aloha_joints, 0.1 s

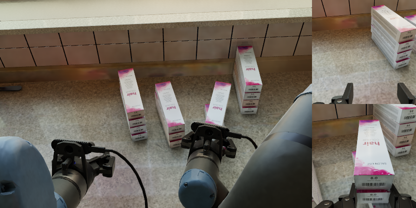R joints -42 -127 -129 22 40 47, 606 -134 50, 83 -24 -50, -28 -96 0, 45. L joints -84 -113 -146 42 79 9, 526 173 104, 82 -13 -56, -16 -99 0, 65. Camera 5 -3 897, 65 2 -76, -2 -100 -4
[-1.467, -1.965, -2.555, 0.741, 1.371, 0.154, 0.74, -0.725, -2.217, -2.253, 0.379, 0.700, 0.824, 0.52]

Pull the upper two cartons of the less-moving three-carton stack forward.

[-1.467, -1.965, -2.555, 0.741, 1.371, 0.154, 0.75, -0.731, -2.201, -2.275, 0.420, 0.724, 0.776, 0.40]
